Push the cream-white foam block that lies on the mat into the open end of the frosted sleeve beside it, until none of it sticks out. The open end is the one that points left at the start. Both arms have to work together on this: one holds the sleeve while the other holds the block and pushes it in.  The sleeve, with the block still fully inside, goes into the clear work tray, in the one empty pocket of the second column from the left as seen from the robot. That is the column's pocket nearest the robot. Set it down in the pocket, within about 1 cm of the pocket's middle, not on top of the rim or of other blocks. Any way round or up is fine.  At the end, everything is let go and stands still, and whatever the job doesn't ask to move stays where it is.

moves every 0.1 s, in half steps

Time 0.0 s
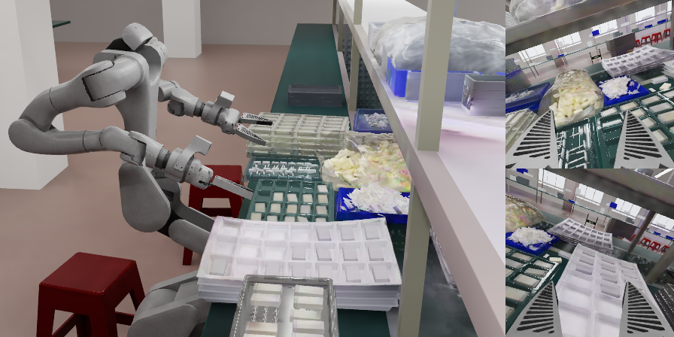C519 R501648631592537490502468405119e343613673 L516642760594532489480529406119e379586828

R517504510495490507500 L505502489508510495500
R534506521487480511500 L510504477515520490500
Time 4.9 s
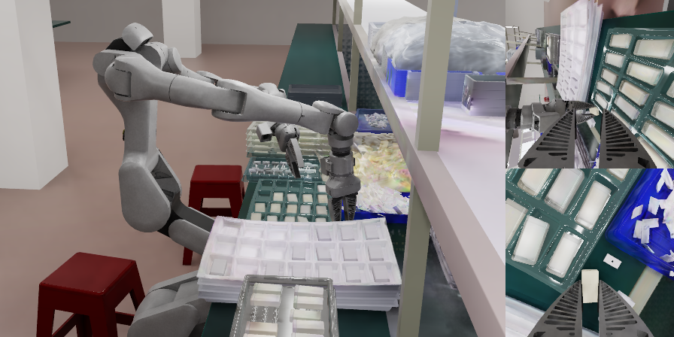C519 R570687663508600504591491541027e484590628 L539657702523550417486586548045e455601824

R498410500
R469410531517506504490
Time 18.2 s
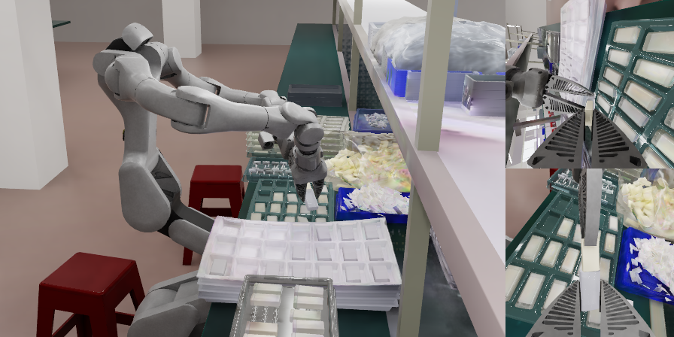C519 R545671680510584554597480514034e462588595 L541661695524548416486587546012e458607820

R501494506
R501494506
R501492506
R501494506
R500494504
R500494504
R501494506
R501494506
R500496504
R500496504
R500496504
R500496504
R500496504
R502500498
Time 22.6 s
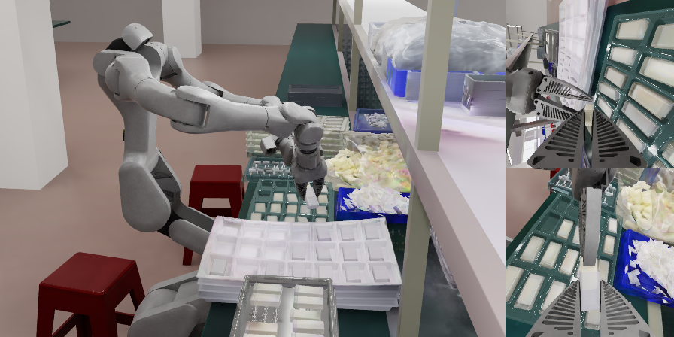C519 R546669680510583554596478515034e461588595 L543665689524548416486588546014e461611816

L505504493500498500508
L500498504
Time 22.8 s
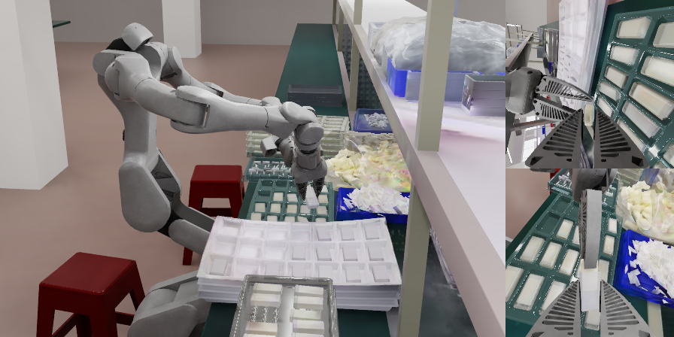C519 R546669681510583555596478515034e461588595 L543665689525548416486588546021e461611816

L497492512
L498486518
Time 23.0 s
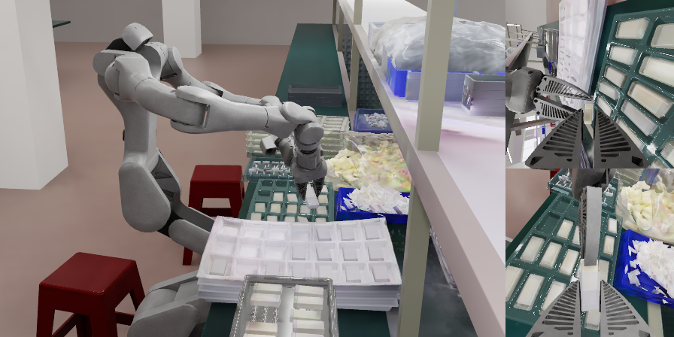C519 R546669681510583555596478515034e461588595 L543664690525548416486588546020e460611817

L496486519
L497490512500500500479
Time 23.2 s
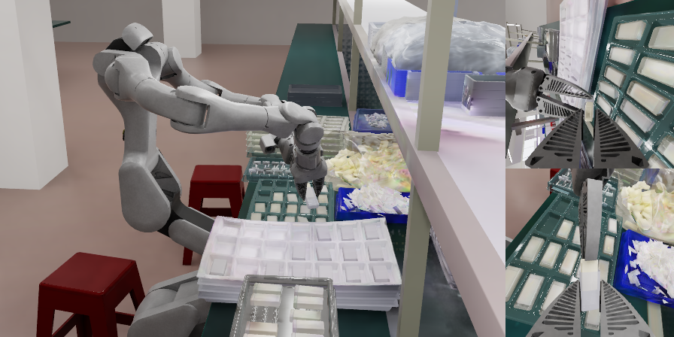C519 R546669681510583555596478515034e461588595 L542663692525548416486588546012e459610818

L499496506500500500479
L504500496
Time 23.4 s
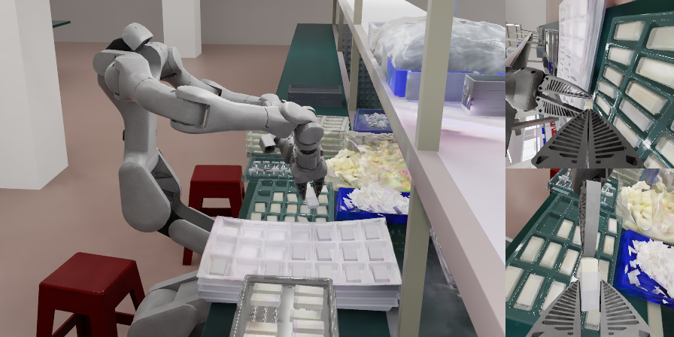C519 R546669681510583555596478515034e461588595 L542664692525548416486587546000e459610818

L507504487
L508508483
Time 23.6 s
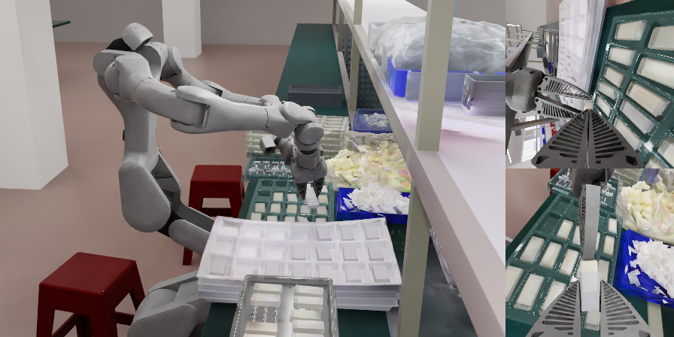C519 R546669681510583555596478515034e461588595 L542665691525548416486588546000e460610817

L510506483
L510506483
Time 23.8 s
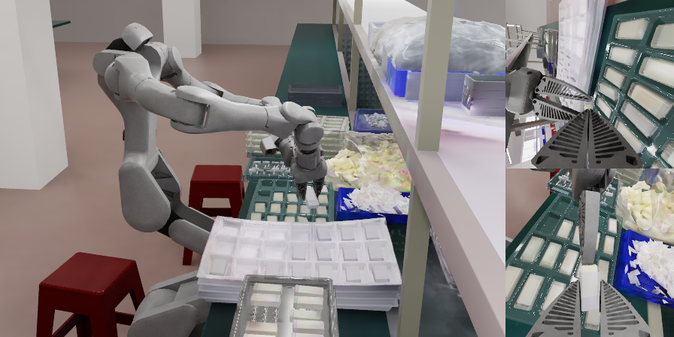C519 R546669681510583555596478515034e461588595 L543665689524548416486588546000e461611816

L511506485
L509504489
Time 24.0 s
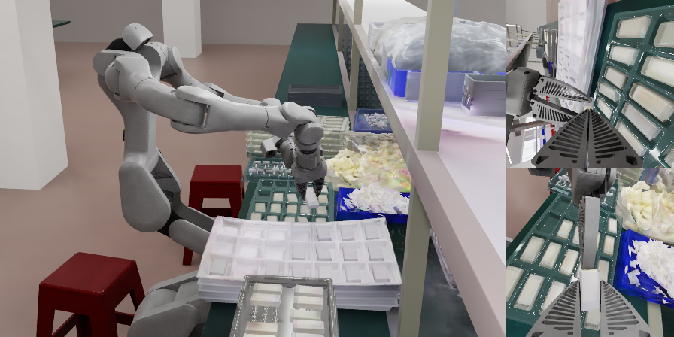C519 R546669681510583555596478515034e461588595 L543666688524548416486588546000e461612815

L509502491
L508500495
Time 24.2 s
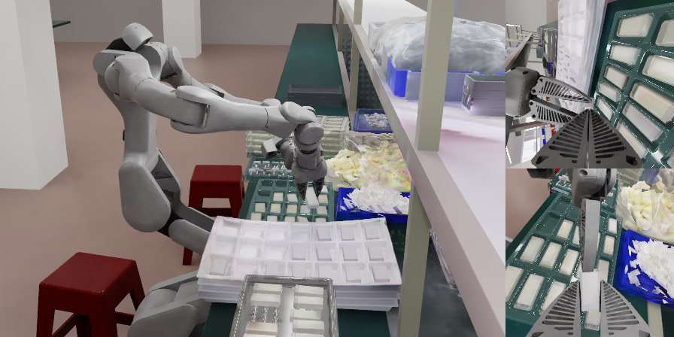C519 R546669681510583555596478515034e461588595 L543667687524548416486588546000e462613814

L506498499
L506498501
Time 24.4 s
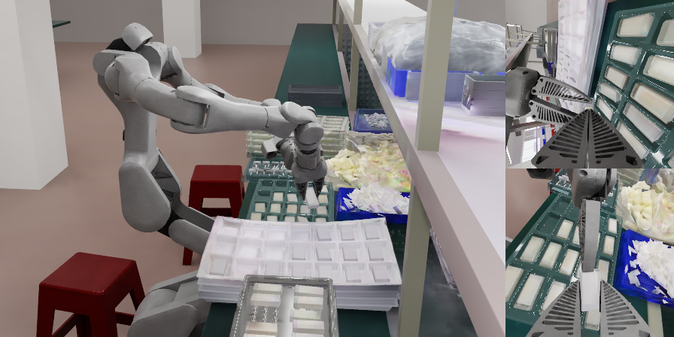C519 R546669681510583555596478515034e461588595 L544667686525548416486588546000e462613814

L506498501
L504498500
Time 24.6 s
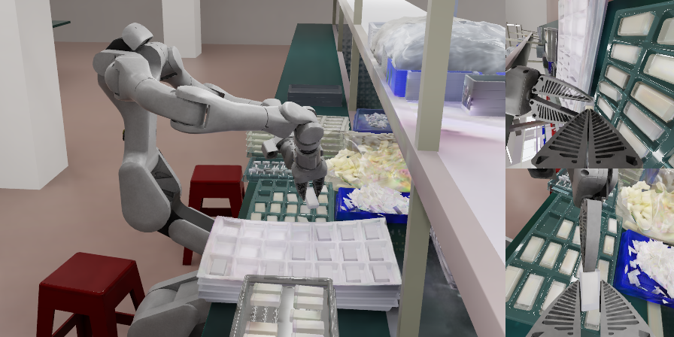C519 R546669681510583555596478515034e461588595 L544666687525548416486588546000e462613814

hold
hold
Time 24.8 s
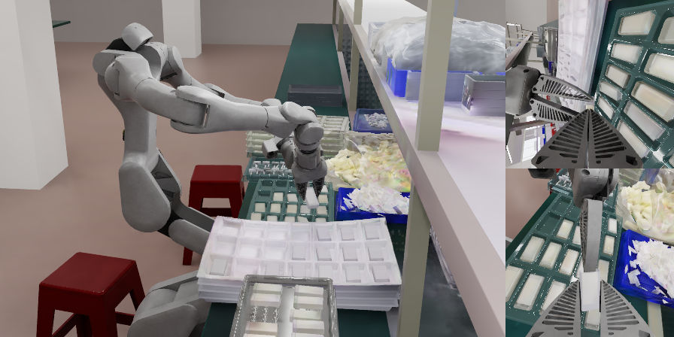C519 R546669681510583555596478515034e461588595 L544666686525548416486588546000e462613814

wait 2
L493486525
L485470550
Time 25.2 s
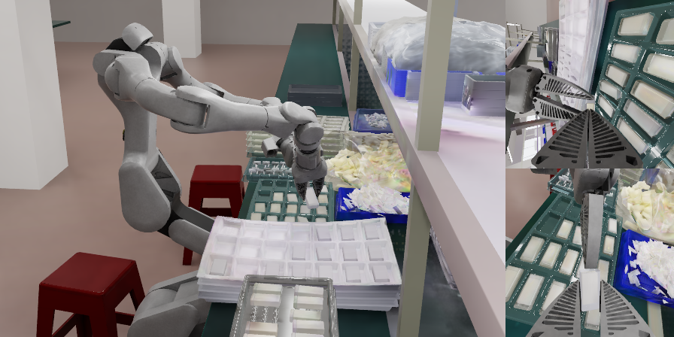C519 R546669681510583555596478515034e461588595 L544664689525548416486588546000e461611816

R484498520498504500490 L479462589500502500514
R470496539494510501490 L475462613502502500508
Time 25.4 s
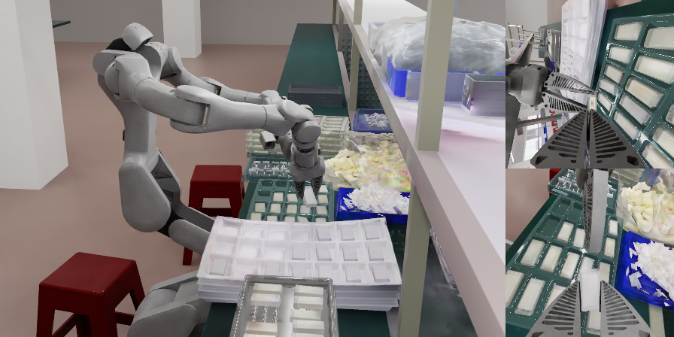C519 R544669683510583554597479514034e461588594 L543660696525548416487588546002e458607820

R448494560484516502490 L481468627502500502512
R431494575474522501490 L481476629502500502506
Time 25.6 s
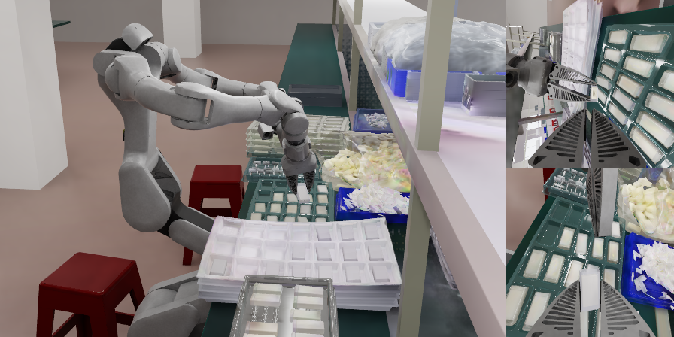C519 R538668691514587548598480508034e463585596 L541655711525548416487588546011e453597826

R430492580468520501490 L485478632502500502513
R455492549476512498490 L488490580500500502510
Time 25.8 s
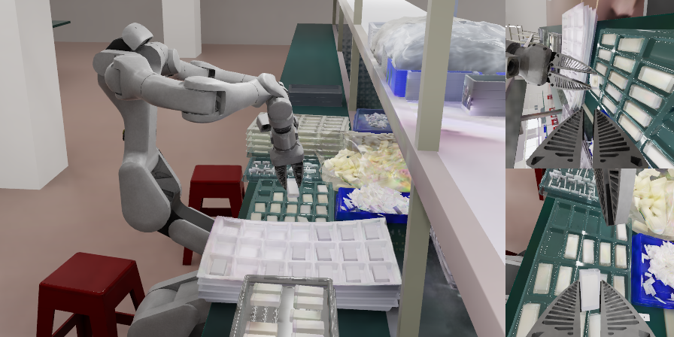C519 R531667698516591538598481503034e470583601 L540653723525548416487588546018e449591829

R451494553472510499490e574506595 L490488579500500502505e477486510
R437492573468518497490e591508641 L489474606500500502510e473482511
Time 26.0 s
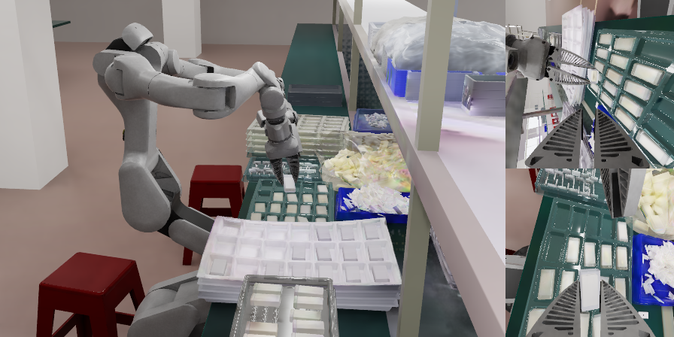C519 R530666701519593532598480500034e474583606 L540650729526548416488588547021e448589830

R411500594468520499490e594450675 L483480624500500504510
R418514587481518496490e560458633 L484480616500500502512
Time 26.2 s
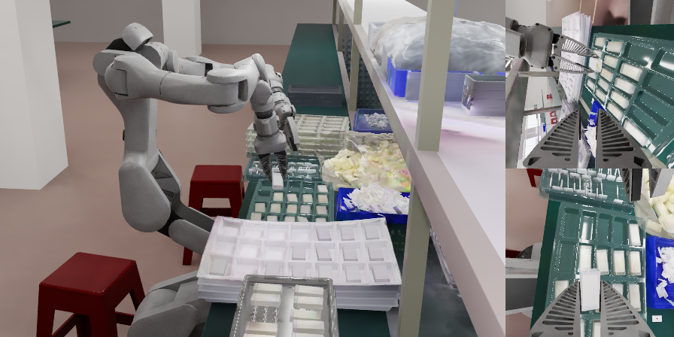C519 R520667711519596523598482495034e483582621 L539648744525549416487587547031e445586831

R433516589495520488490e538470599 L489476606500500502508
R438534577515520488490e507512525 L492484575500500502507
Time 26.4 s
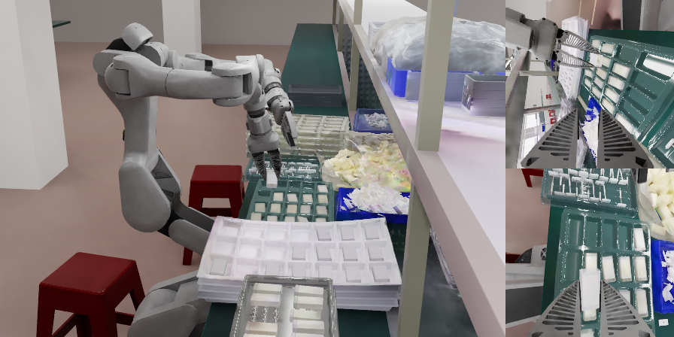C519 R516669717522595522597480491034e485581625 L537646754525549416486587547036e445584831

R447548568533518489490e474554458 L499482548e502500500
R462546544537514492490e456566428 L500488522e502506500
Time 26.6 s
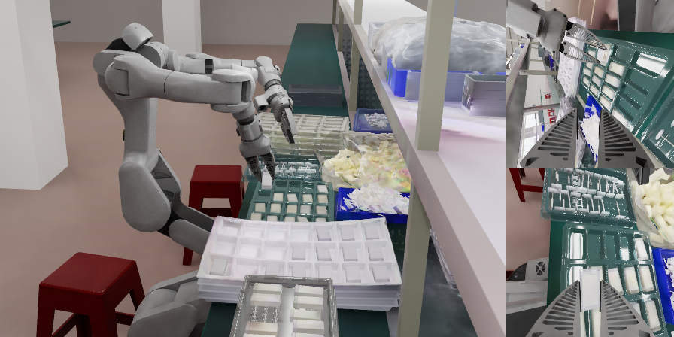C519 R512673724528590532596476483034e483585622 L537645758525550417486587547038e445583831

R470536517530508499490 L500492504
R492516503514504501490 L500492498
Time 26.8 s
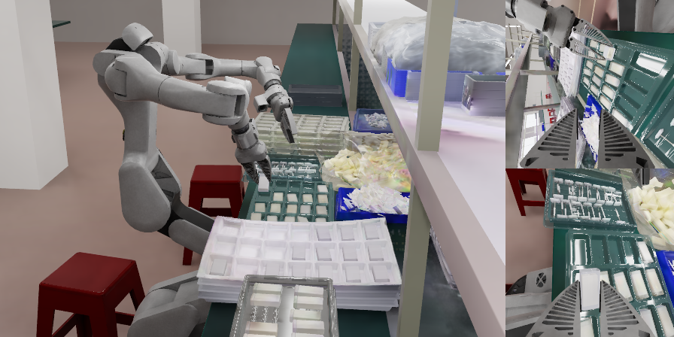C519 R510675726530587539595477480034e479589616 L537645758525549417486587547038e445584831

R492512497 L500494498
R502504498 L500494498
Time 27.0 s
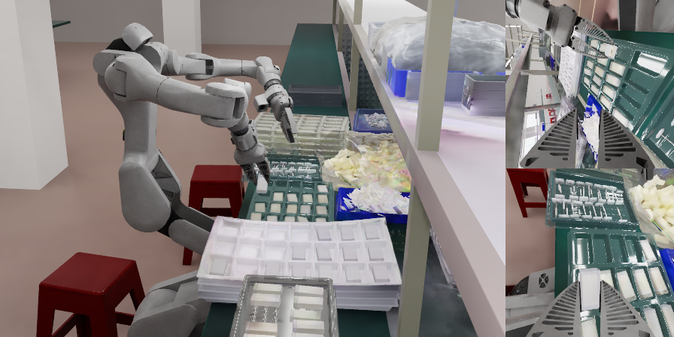C519 R509676725528587540595478479034e478590615 L537645758525549417486587547038e445584831

L498496498
hold
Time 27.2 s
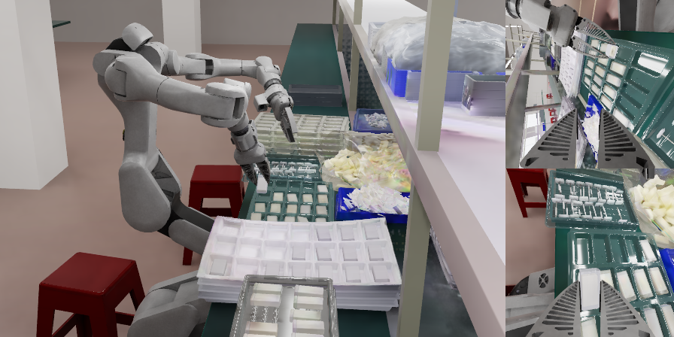C519 R509676725528587540595479479034e478590615 L537644758525549416486587547038e445584831

hold
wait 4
R500504498
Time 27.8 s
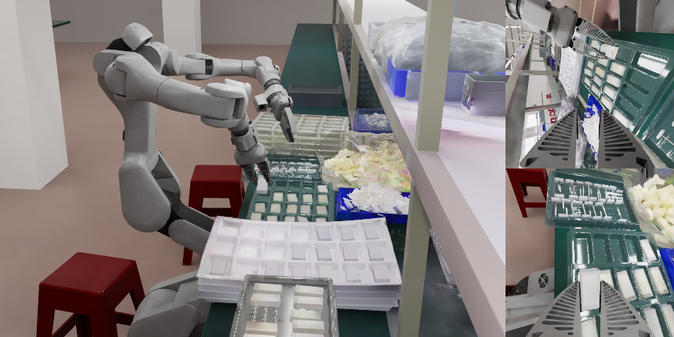C519 R509676725529587540595478479034e478591615 L537645758525549416486587547038e445584831

R498508498
R496514498
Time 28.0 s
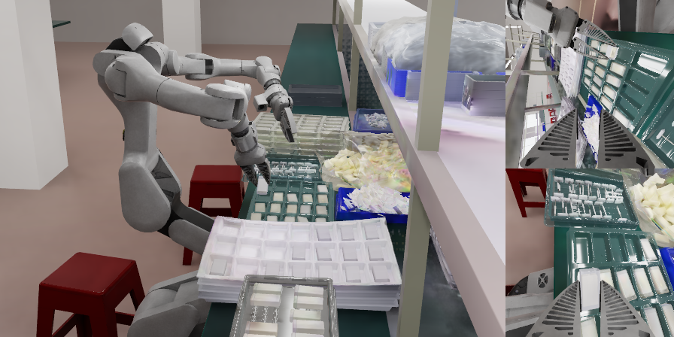C519 R509677725529587540595478479034e478591615 L537645758525549416486587547038e445584831

R498516500
R498516500
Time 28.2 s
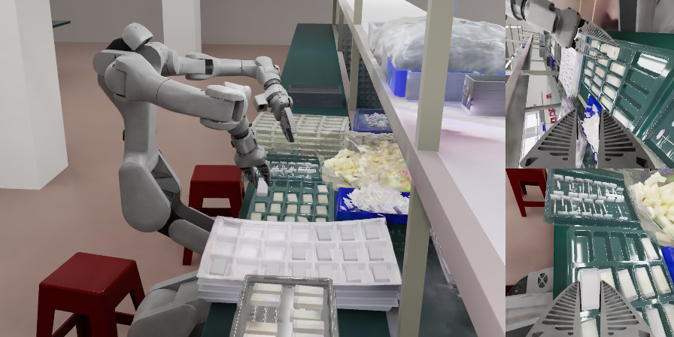C519 R509678725529587540595478479034e477592614 L537645758525549416486587547038e445584831

R498516500
R496516500
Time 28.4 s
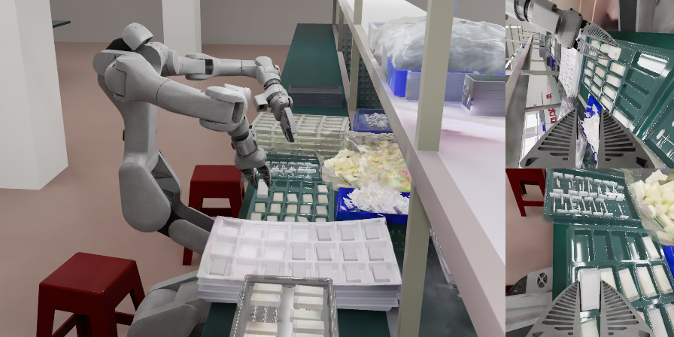C519 R510680725529587540595478479034e477593614 L537645758525549416486587547038e445584831

R496518500
R496518502
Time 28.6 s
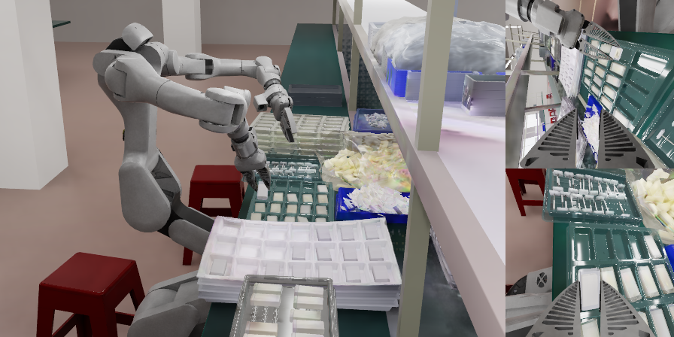C519 R509682725529587540595478479034e477594614 L537645758525549416486587547038e445584831

R496516502
R496510502
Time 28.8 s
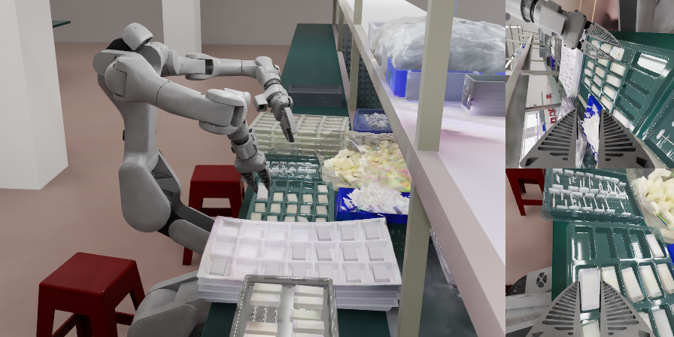C519 R509683725529587540595478479034e476595614 L537645758525549416486587547038e445584831

R496504500
hold
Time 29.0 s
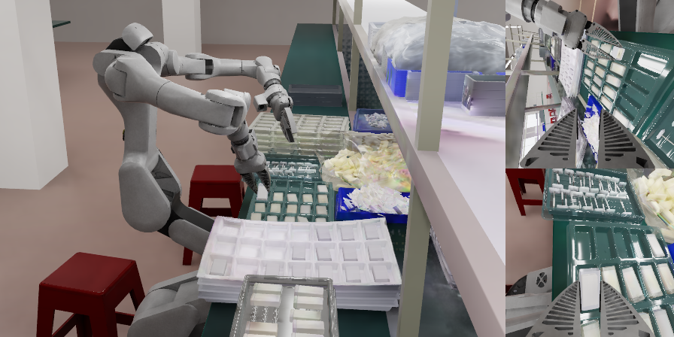C519 R509683725529587540595478479034e476595614 L537645758525549416486587547038e445584831

hold
R498500502500502500514
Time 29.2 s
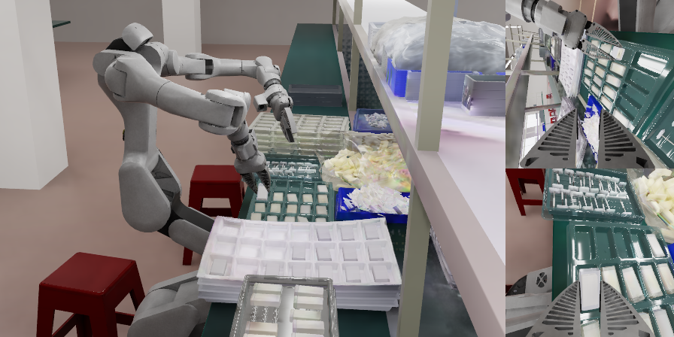C519 R509683725529587540595478479034e476595614 L537645758525549416486587547038e445584831

R498500502500502500506
R496500502
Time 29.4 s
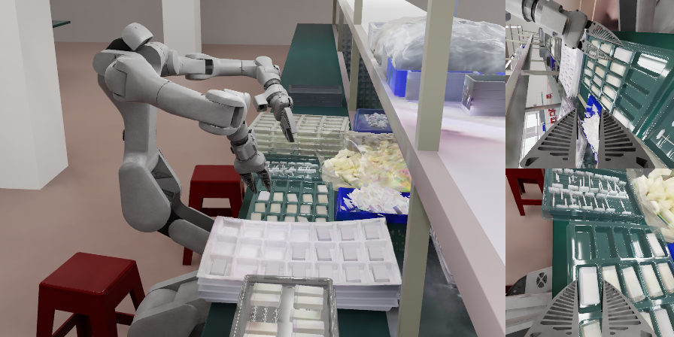C519 R509684725529587540595478478041e476595615 L537645758525549416486587547038e445584831

hold
hold
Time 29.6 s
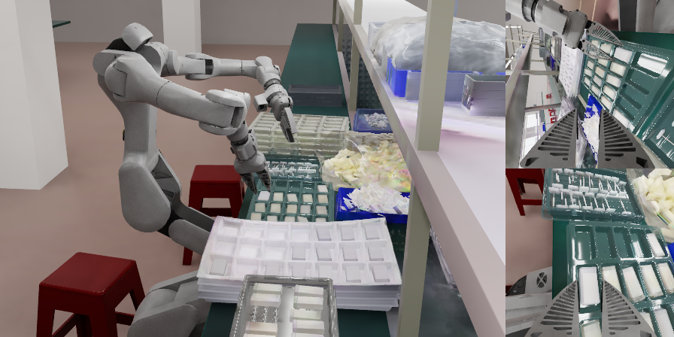C519 R509684725529587540595478478040e476595615 L537645758525549416486587547038e445584831

hold
R500492500
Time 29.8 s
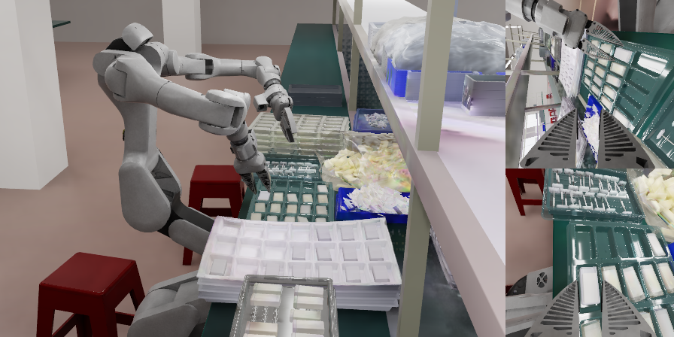C519 R509684725529587540595478478040e476595615 L537644758525549416486587547038e445584831

R500486500
R499468494500500498505
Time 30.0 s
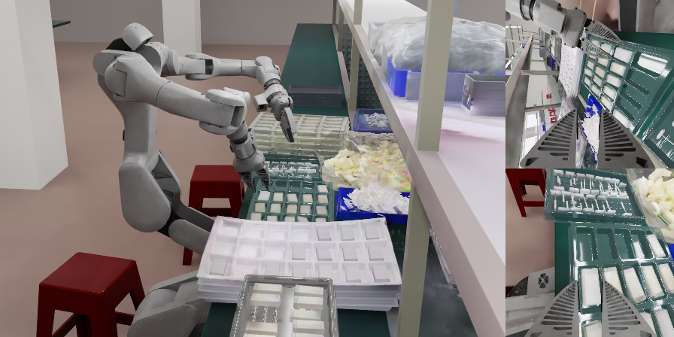C519 R508682725529587540595479478041e476594614 L537644758525549416486587547038e445584831

R500450484500500498505
R492430461500500498514
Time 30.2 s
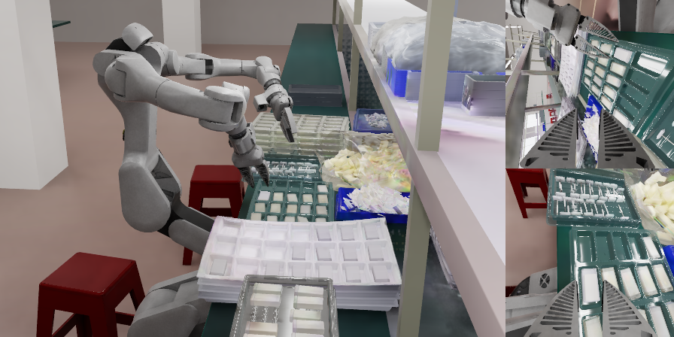C519 R507678725528587540595479478043e477592614 L537644758525549416486587547038e445584831

R486416439498500498512
R492432445498500496511
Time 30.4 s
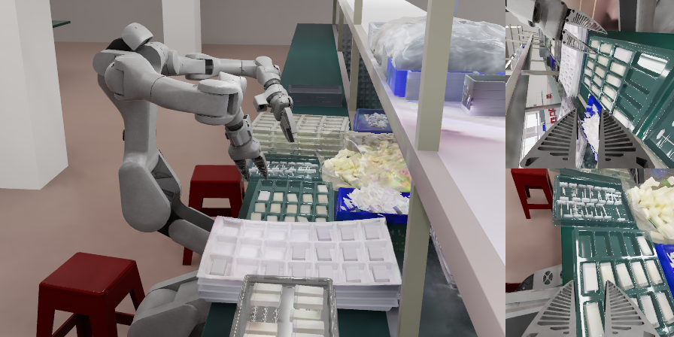C519 R505668718528587540595479478054e474586608 L537644758525549416486587547038e445584831

R500454460498500496507
R500478478
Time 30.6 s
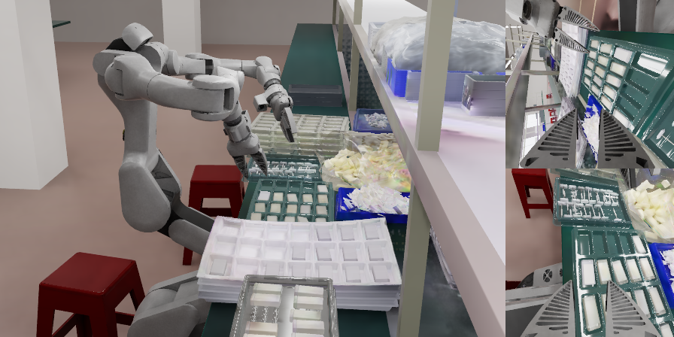C519 R504665715529587540595479478058e473584605 L537644758525549416486587547038e445584831

R505492489
R502498496
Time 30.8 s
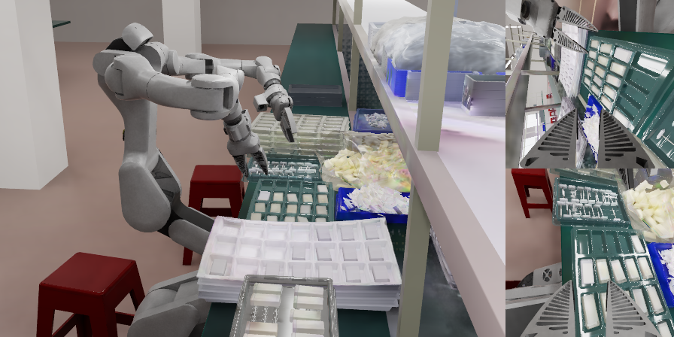C519 R504664715529587540595478478058e473583605 L537644758525549416486587547038e445584831

R502498496
R502498496
R504498496
R504498498
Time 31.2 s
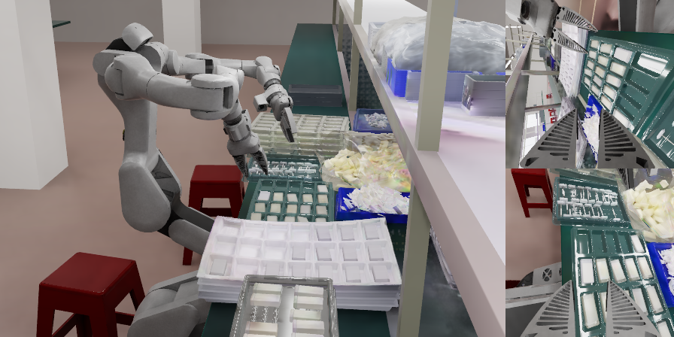C519 R504664715529587540595478478058e473583605 L537644758525549416486587547038e445584831

hold
hold
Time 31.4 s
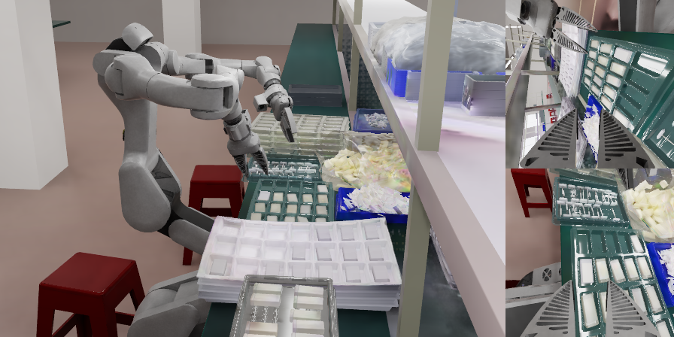C519 R504664715529587540595478478058e473583605 L537644758525549416486587547038e445584831

hold
hold
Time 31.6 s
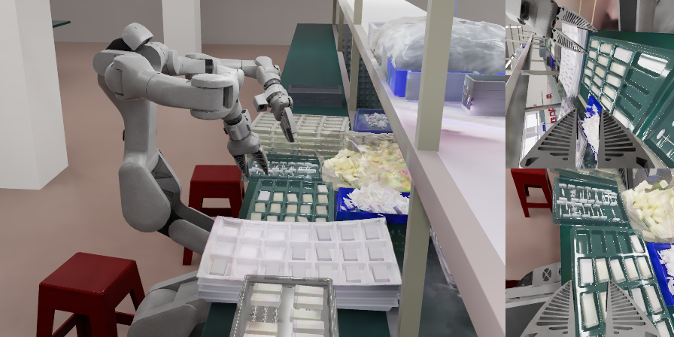C519 R505664714529587540595478478058e473583605 L537644758525549416486587547038e445584831

hold
hold
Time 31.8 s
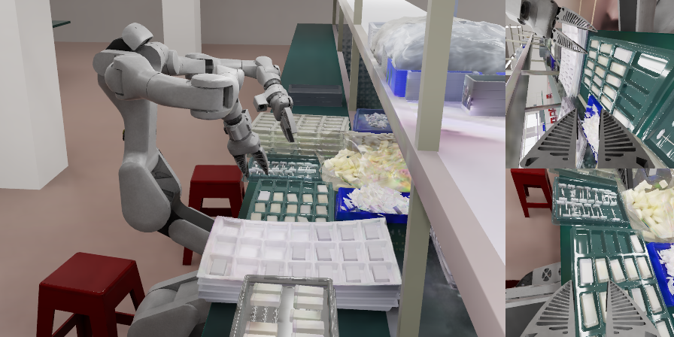C519 R505664714529587540595478478058e473583605 L537644758525549416486587547038e445584831

hold
hold
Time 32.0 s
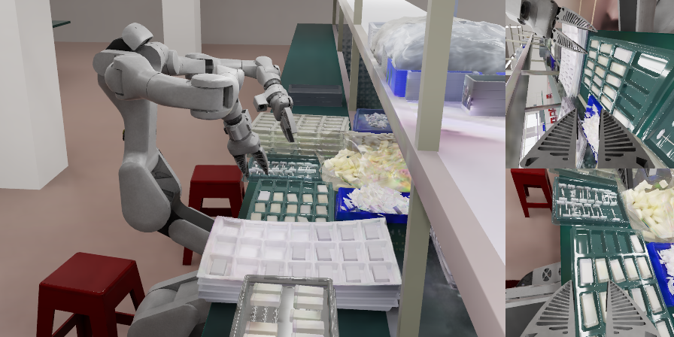C519 R505664714529587540595478478058e473583605 L537644758525549416486587547038e445584831

hold
hold
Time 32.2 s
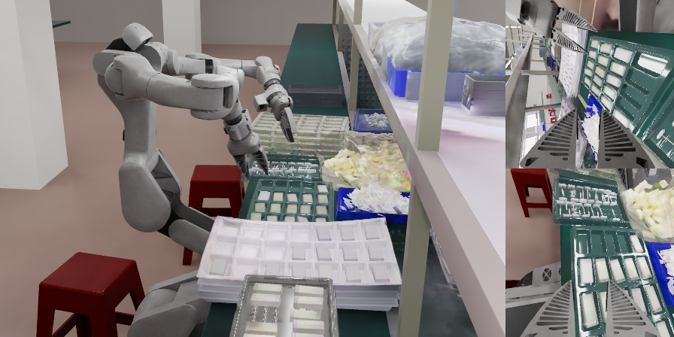C519 R505664714529587540595478478058e473583605 L537644758525549416486587547038e445584831

done
